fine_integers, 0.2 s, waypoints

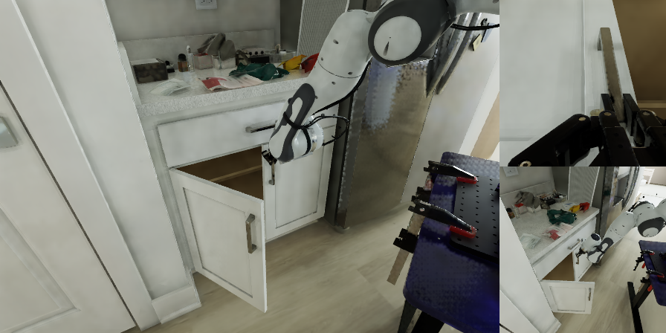R 740 -153 -324, 44 -22 -87, 45 89 0, 15. Camera 236 605 194, 55 -66 -51, -79 -61 -6
73982,-15263,-32443,6064,25628,-1653,1472

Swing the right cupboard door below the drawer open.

72615,-14444,-32241,6140,25636,-1636,0
